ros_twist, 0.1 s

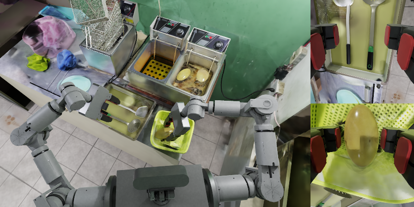R 393 -88 30, -2 27 -96, -100 -8 0, 93. L 515 270 190, 21 -20 -96, -82 50 -29, 106. Camera -14 12 1239, 47 -2 -88, -7 -100 -2

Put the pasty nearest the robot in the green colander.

right_twist: {linear: {x: 0.000, y: 0.000, z: 0.000}, angular: {x: 0.00, y: 0.00, z: 0.00}}
right_gripper: {position: 0.094}
left_twist: {linear: {x: 0.000, y: 0.000, z: 0.000}, angular: {x: 0.00, y: 0.00, z: 0.00}}
left_gripper: {position: 0.106}
